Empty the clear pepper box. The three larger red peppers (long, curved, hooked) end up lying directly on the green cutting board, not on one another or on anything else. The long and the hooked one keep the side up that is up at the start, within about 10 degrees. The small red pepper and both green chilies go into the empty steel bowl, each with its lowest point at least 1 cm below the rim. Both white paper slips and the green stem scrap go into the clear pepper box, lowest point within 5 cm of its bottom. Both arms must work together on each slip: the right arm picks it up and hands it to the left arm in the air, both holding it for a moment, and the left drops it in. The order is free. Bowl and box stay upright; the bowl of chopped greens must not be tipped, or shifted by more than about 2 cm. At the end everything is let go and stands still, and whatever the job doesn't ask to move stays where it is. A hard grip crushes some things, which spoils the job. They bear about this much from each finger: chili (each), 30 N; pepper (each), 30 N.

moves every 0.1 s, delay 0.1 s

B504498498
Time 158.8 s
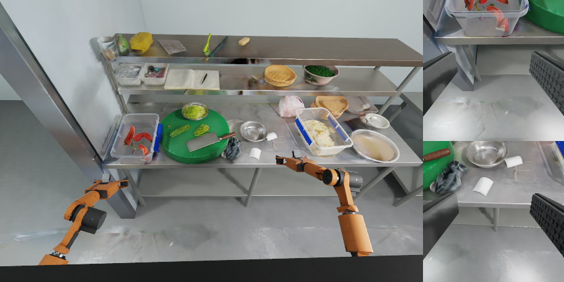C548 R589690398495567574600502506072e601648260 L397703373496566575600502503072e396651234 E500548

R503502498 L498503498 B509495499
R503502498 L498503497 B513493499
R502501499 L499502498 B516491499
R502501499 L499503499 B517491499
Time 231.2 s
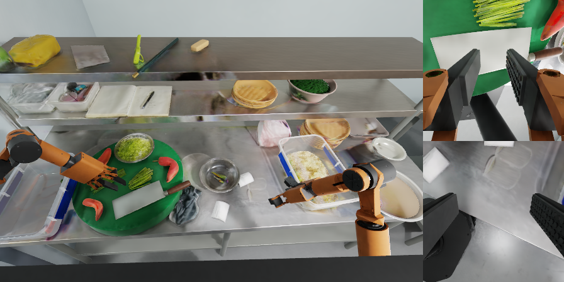C548 R566670337482593533588500548072e607647260 L416670346542590511583457534028e351622272 E500548

L437504489497508501500e473480487
L437505488497508501500e477481488
L438504487497509500500
R486506501496507500500 L437503487497509501500
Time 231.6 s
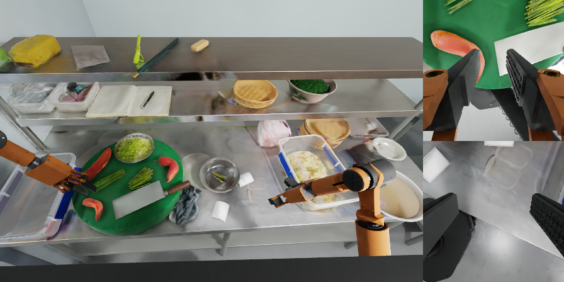C548 R566670336482593533588500548072e604647261 L387672340542591500589459522028e338611267 E500548

R471512503493514500500 L437504488496508501500
R456517504491521500500 L437504488496509501500
R448521505489526500500 L437503488497509501500
R442522505487527500500 L438503488497508501500
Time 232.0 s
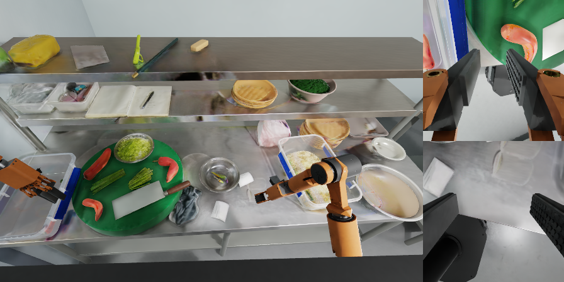C548 R553677338490596526597504523072e590646265 L363674335540591490591461512028e332603267 E500548

R441522504487527499500 L438503488497508501500
R445520504489525499500 L447512487497508501500
R450518504490522500500 L457521486498507501500
R460514503491518500500e472483519 L480528488499504500500
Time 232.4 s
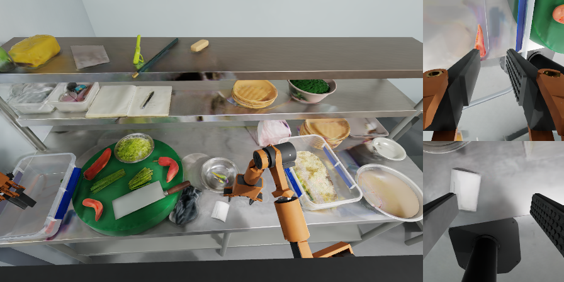C548 R531686338498600510598504482072e565640271 L339677330537591483593462502028e330596271 E500548

R467511503493515500500e483485520 L499531490
R479508503496510500500 L506524494
R485505502497506500500 L506517495e506512499
R493502501498503500500 L503508498e505508500
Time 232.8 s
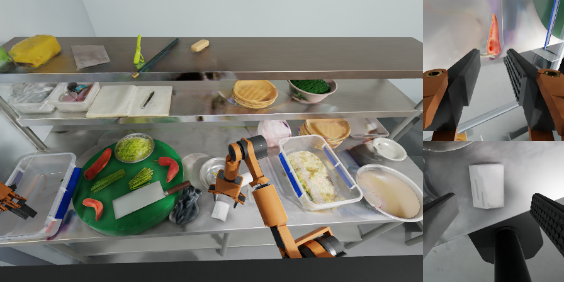C548 R519691339499600501593501463072e557635277 L338688326537591481593462500028e332599271 E500548

R498500500e504500505 L501503499
Re506502504
hold
hold
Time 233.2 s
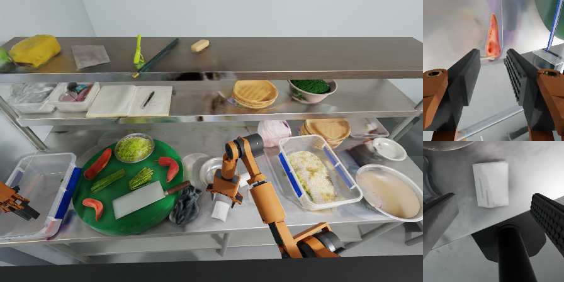C548 R517691339499600500592501461072e557634278 L339690325537591481593462500028e333601271 E500548

hold
R499517500500496500464 L506515497499502500518
R498534499500492500464 L511530493499504500518
R499537498500494500472 L514533491500502500513
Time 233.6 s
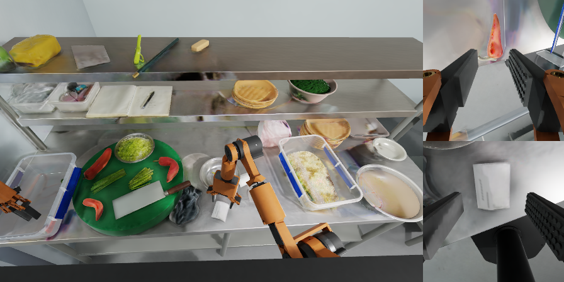C548 R517695339499600500593501464054e557634278 L340693325537591480593462498038e334603271 E500548

R500533499500497500491e513506499 L512530492
R500525499e513505503 L509523493
R501518500 L507517495
R500512500 L505513497
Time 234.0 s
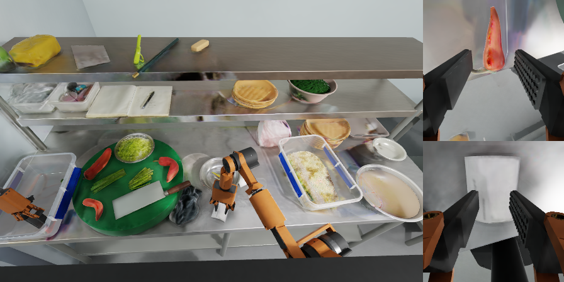C548 R517708339499600500595501469033e561636277 L344704322537591480593462497045e337608269 E500548

R500509500 L503509498
R500505500 L502505499
Re506501503 L501502499
Re506501503
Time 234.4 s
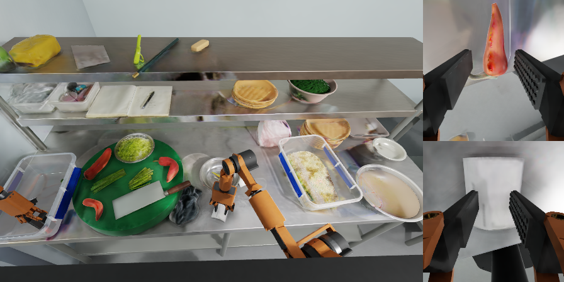C548 R516711339499600500595501469033e562637277 L345707322536591480593462498045e338610269 E500548

hold
hold
hold
L500500500500500500495
L500500500500500500495
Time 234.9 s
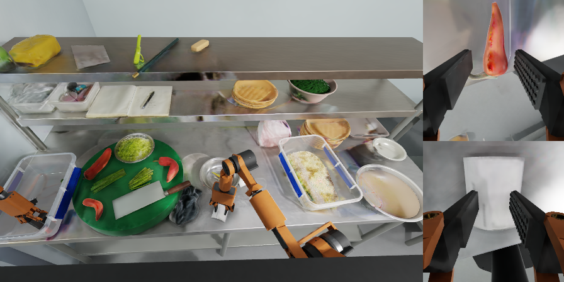C548 R516711339499600500595501469033e563637278 L345707321536591480593462498045e338610269 E500548

L500501500500500500491
L500500500500500500491
L500500500500500500491
L500501500500500500491
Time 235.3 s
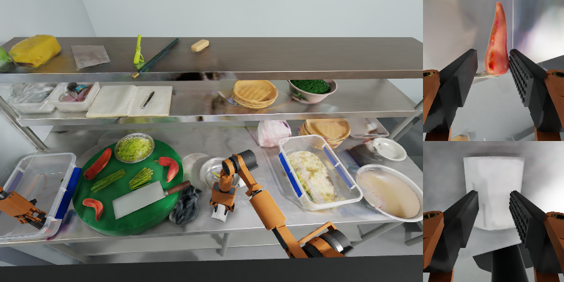C548 R516711339499600500595501469033e563637278 L345707321536591480593463498033e338610269 E500548

L500500500500500500491
L500500500500500500491
L500500501500500500491
L500501500500500500491
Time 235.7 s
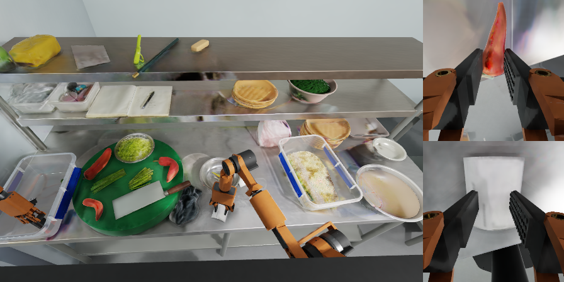C548 R516711339499600500595501469033e563637278 L345707321536591480593463498022e338610269 E500548

L500501500500500500495
L500500500500500500495
R509500492500495500500 L499490501500500500495
R518501485500490500500 L497480501500500500505
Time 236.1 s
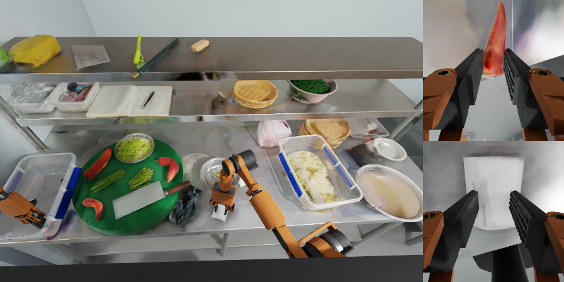C548 R517711338499600500596501470033e564638277 L345707321536591479593463497021e337609268 E500548

R527503477500485500500 L497465503
R531501474500482500500 L498454505
R529502475500484499500 L507447508502501500500
R525502479500486499500 L515443510503501500500
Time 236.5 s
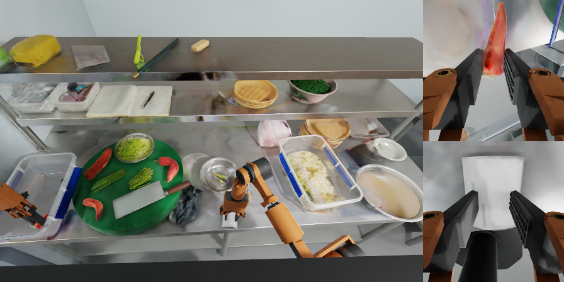C548 R528711330499600500600501492034e574643271 L346691322536591479593463497021e333605266 E500548

R517502485500490500500e522507492 L531452513505502501500
R512502490499494500500 L543461515507503501500
R506497495 L553476517508503500500
R502493499 L558488516508503500500e515521505
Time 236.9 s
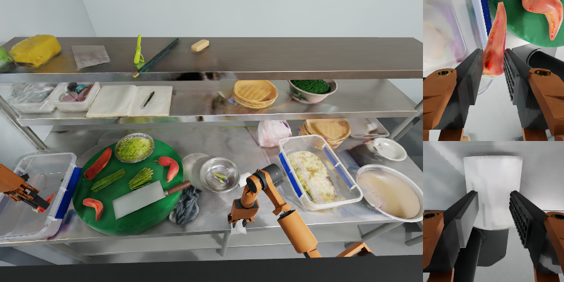C548 R534711325499600500600501505034e582646267 L360672329534593486593464492021e331602265 E500548

R500496500 L561498516508503500500e521526508
L562503516508503500500
L562504516508503500500
L561504516508503501500
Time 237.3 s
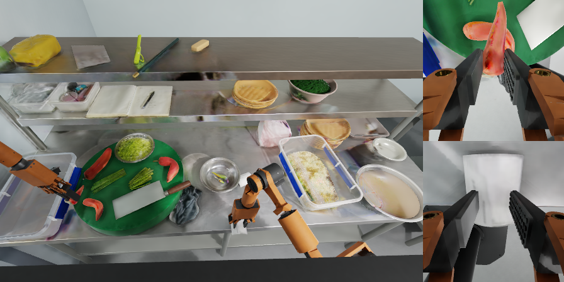C548 R535710324500600499600500506034e582646267 L388671336534594496593466484021e340612269 E500548

L562504516508503501500
L563504516508503500500
L563504516508503500500
L563504516508503500500
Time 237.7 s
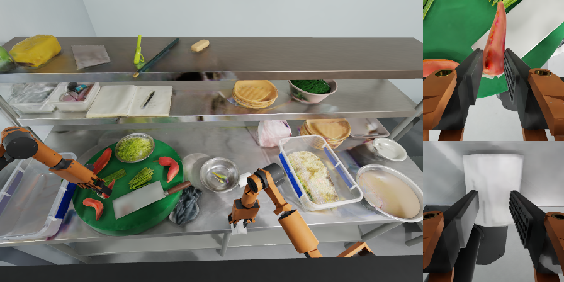C548 R535710324500600499600500506034e582646267 L411673342532595505593469478021e351620275 E500548

L563504517508503500500
L562503517508503500500
L563503516508503500500
L563504515508502500500
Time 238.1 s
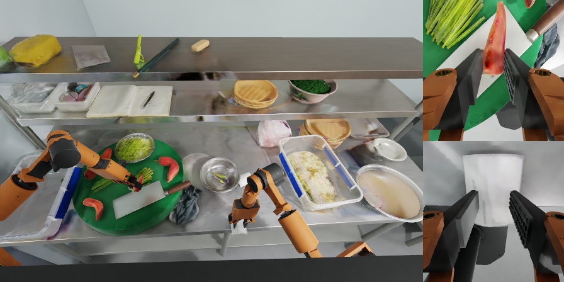C548 R535710324500600499600500506034e582646267 L437675349532594514592473471021e367628282 E500548

L563503516508502500500
L563503516508503501500
L563503516508503501500
L563503516508503500500
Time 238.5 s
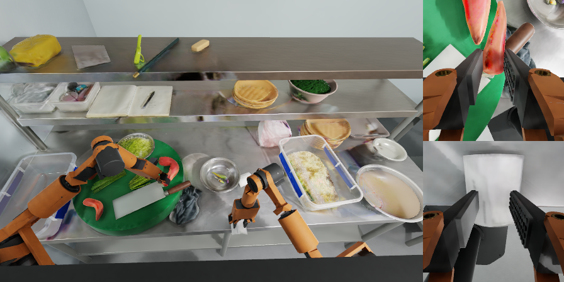C548 R535710324500600500600500506034e582646267 L463677356531592524591478466021e386632288 E500548

L563503516508503500500
L563503515508502500500e555505500
L563504516508502500500e557504497
L563507515508503500500
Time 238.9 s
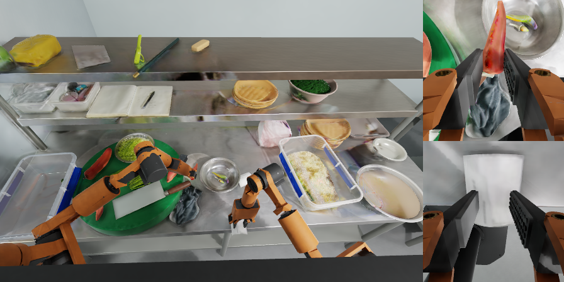C548 R535710324500600500600500506034e582646267 L489678364532589534590483460021e407633291 E500548

L558518515507503501500
L553528516506502501500
L539536514505501500500
L528542511503501500500e526500491
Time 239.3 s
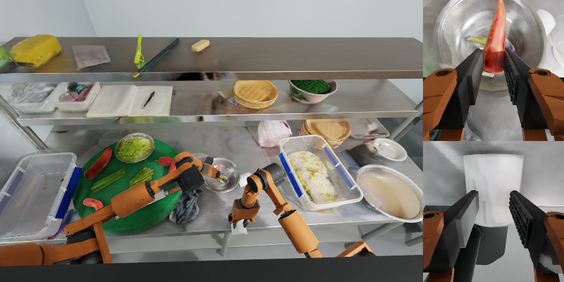C548 R535710324500600500600500506034e582646267 L512688371532586541589488456021e424632291 E500548

L516539507e519500493
L509533504
L504524504
L502516503
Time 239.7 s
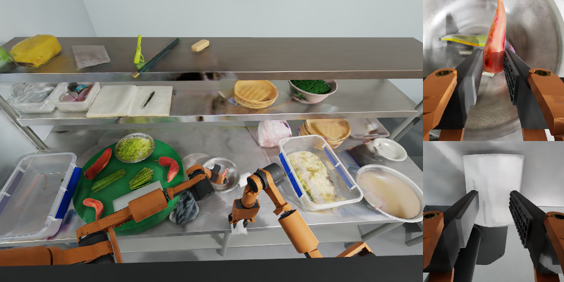C548 R535710324500600500600500506034e582646267 L517703374532585542589489455021e432631289 E500548

L501508501
L501502500
hold
hold
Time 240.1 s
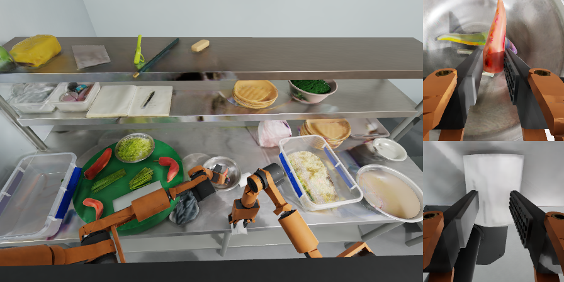C548 R535710324500600500600500506034e582646267 L519705375532584543588489454021e433631290 E500548

hold
R500500500500500500539 L499501500500500500521
R500500500500500500539 L499501500500500500521
R500500500500500500529 L500501500500500500516
R500500500500500500510
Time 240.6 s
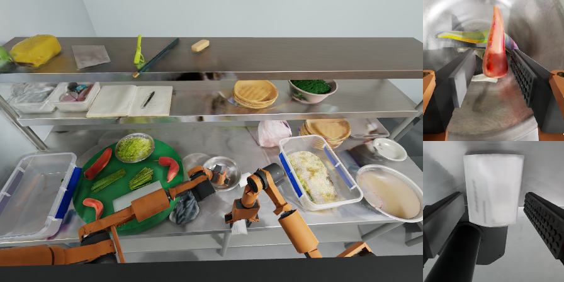C548 R535710324500600500600500506066e582646267 L518705375532584543588489455039e433631290 E500548

hold
hold
hold
R501501490 L496491495
R501501480 L493482491
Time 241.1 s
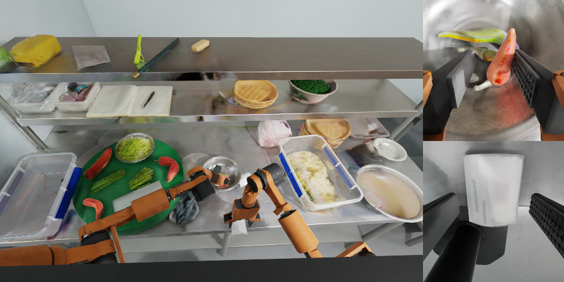C548 R535709324499600500600501506071e583646267 L518705375532584543589489455040e432631289 E500548

R501501481 L487471485499500499500
R500500487 L484462481
R500501494 L480455477496500498500
L477449474494500497500
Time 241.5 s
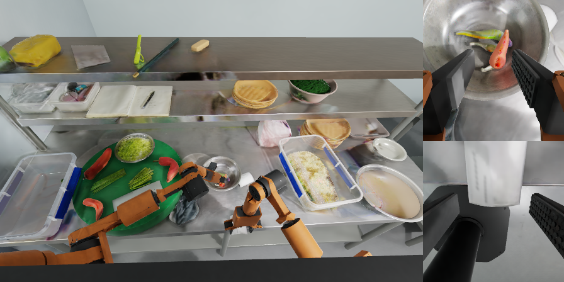C548 R535709317499600499600501506071e584647262 L511689366534585540588486456040e424634287 E500548

L475447473490500494500e484503500
L474448474487500492500e484499505
L473449475481500488500
L471450476476500485500
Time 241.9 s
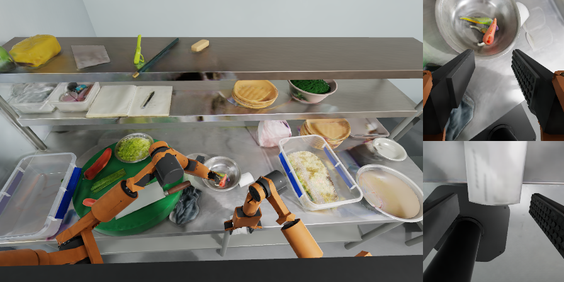C548 R535709317499600499600501506071e584648262 L501666354545586522585466460040e417634289 E500548

L475458482475499483500
L479467486475500483500e478488516
L484478490478500486500e479489514
L488485494483500489500
